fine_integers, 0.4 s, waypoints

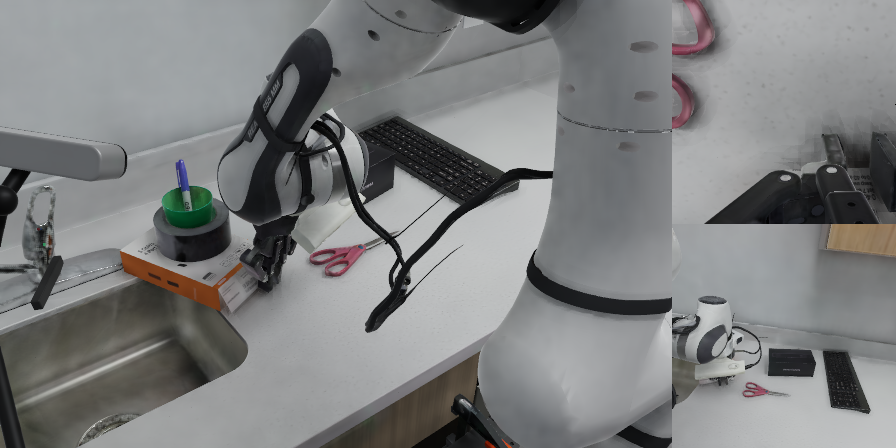R 522 19 16, 15 6 -99, -37 93 0, 16. Camera -166 416 645, 66 -50 -56, -61 -80 0
52171,1936,1638,-5689,29290,461,1634

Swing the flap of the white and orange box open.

52284,2021,1574,-5670,29296,443,1473
